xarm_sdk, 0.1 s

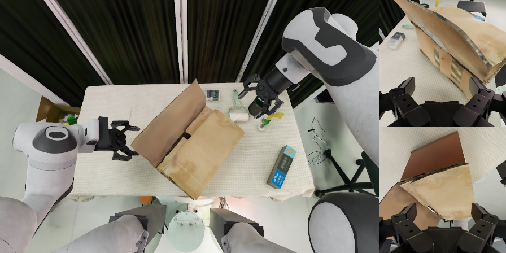R 484 -208 295, -37 53 -76, -83 -56 1, 85. L 351 190 231, 20 -75 -63, -97 -26 0, 85. Camera 178 -16 864, 36 3 -93, 6 -100 -1
right.set_servo_cartesian([483.5, -208.2, 295.0, 179.6, 40.2, -56.1])
right.set_gripper_position(849)
left.set_servo_cartesian([351.0, 190.3, 230.9, 180.0, -50.8, -75.2])
left.set_gripper_position(850)

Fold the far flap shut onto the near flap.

right.set_servo_cartesian([483.4, -208.1, 295.0, 179.6, 40.1, -56.2])
left.set_servo_cartesian([339.0, 165.6, 247.1, 180.5, -48.5, -78.9])
